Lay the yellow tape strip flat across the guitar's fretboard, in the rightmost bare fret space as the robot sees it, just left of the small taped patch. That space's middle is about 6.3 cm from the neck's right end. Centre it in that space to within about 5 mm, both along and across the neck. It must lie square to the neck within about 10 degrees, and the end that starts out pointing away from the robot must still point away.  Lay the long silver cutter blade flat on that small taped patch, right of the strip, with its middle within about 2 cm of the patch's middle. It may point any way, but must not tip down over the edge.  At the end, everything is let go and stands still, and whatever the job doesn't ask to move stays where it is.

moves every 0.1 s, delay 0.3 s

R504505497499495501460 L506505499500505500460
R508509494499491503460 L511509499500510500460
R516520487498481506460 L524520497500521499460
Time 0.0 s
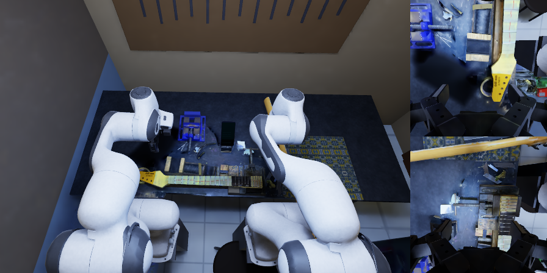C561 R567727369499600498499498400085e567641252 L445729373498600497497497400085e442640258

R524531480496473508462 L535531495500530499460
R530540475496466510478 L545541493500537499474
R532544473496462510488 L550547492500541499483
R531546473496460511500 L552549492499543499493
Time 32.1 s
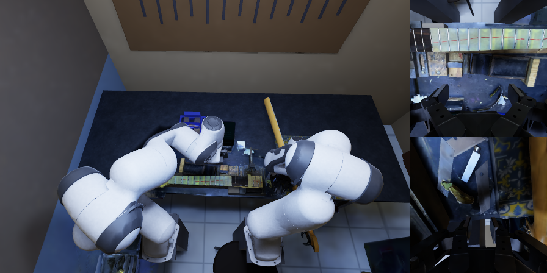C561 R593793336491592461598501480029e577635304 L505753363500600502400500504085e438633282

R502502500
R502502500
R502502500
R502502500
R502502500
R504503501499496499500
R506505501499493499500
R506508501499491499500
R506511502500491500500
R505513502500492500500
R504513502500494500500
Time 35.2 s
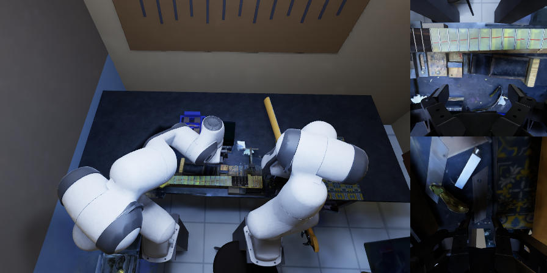C561 R595799335497591459600499490029e574637316 L505753363500600502400500504085e438633282

hold
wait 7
R500501501500501500471
R500501501500501500471
R500501501500501500473
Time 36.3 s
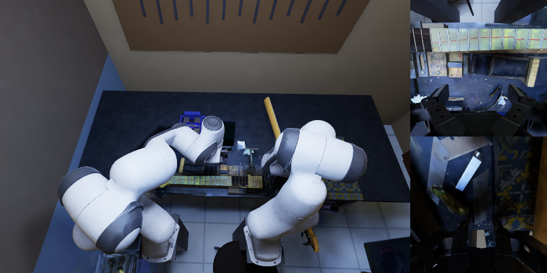C561 R595800336496591459600500490029e573638316 L505753363500600502400500504085e438633282

R498498498500501499484e501498495
R498498498500501500484
R498498498500501500484
R498498498
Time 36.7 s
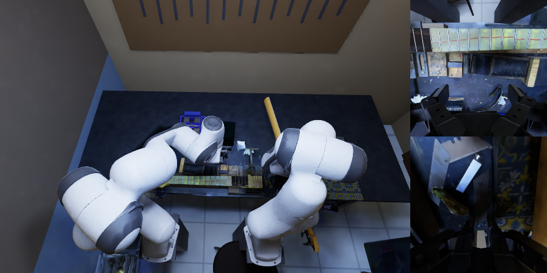C561 R595799336496591459600500490016e573638316 L505753363500600502400500504085e438633282

R498498498
R498498498
R498498498
R498498498
R498498498
R498498498
R498498498
R498498497
R498498497
R498498498
R498498498
R498498498
R498498498
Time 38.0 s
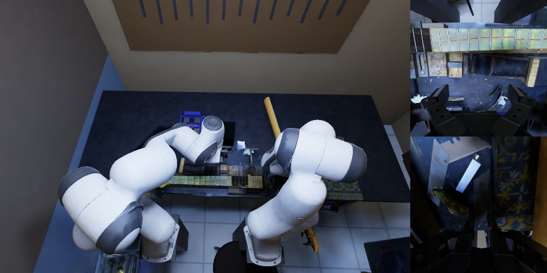C561 R595799336496591459599500489016e573638316 L505753363500600502400500504085e438633282

R499498498
hold
R501499502
R501499503
R501499503
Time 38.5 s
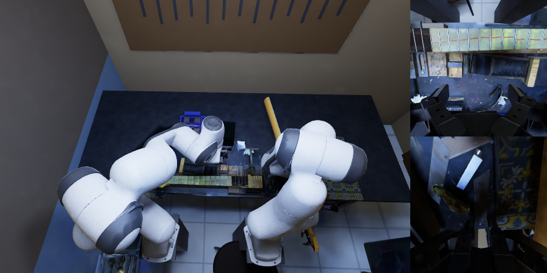C561 R594799335495591459599500489016e573637316 L505753363500600502400500504085e438633282

R502500502
R502500502
R502500501
R502500501
